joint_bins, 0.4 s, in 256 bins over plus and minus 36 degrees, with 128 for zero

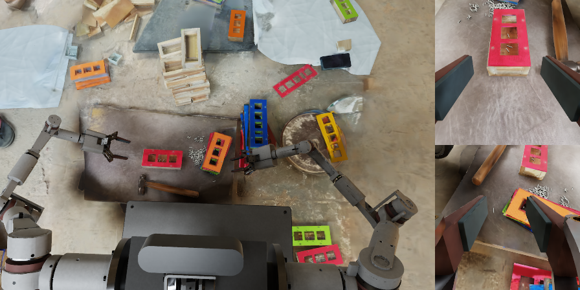R joints 137 -58 -153 -74 105 60 -84, 426 -91 160, -5 77 -63, 98 17 13, 41. L joints -109 -52 122 -64 -102 74 104, 489 376 118, -1 -80 -60, -100 2 0, 69. Camera 36 -44 1443, 35 2 -94, 4 -100 -1

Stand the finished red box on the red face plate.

126 140 128 122 138 127 118 139 128 128 128 128 128 128 128 230
